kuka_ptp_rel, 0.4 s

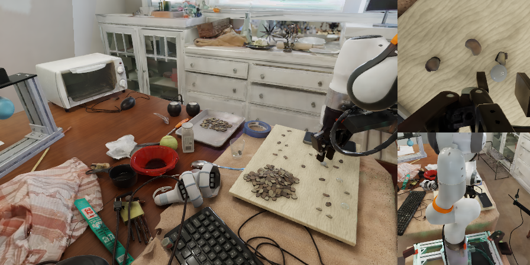R joints -2 1 -23 -157 0 158 16, 359 -165 69, 0 0 -100, 65 76 0, 31. Camera 382 535 501, 46 -73 -51, -85 -53 0

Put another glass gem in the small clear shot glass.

PTP_REL {A1 0.32, A2 2.00, A3 0.20, A4 0.08, A5 2.21, A6 1.77, A7 -1.56}
GRIP(31.2)
